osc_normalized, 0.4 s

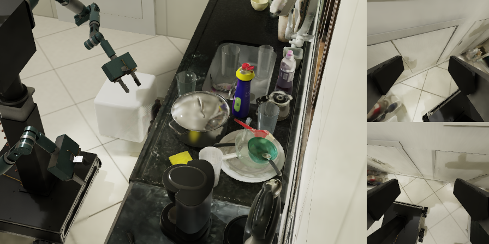R 559 -399 -12, 51 18 -84, 16 -98 -12, 80. L 561 200 -71, 66 -42 -63, -47 -88 8, 68. Base. Head 0 52. Camera 1235 -1558 1510, -17 70 -70, 97 23 0

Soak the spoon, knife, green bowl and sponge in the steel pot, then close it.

[-0.038, 0.011, 0.286, 0.023, 0.070, 0.041, -0.86, -0.078, -0.008, 0.153, 0.082, 0.051, -0.102, -0.54, -0.001, -0.001, -0.004, 0.000, 0.000]
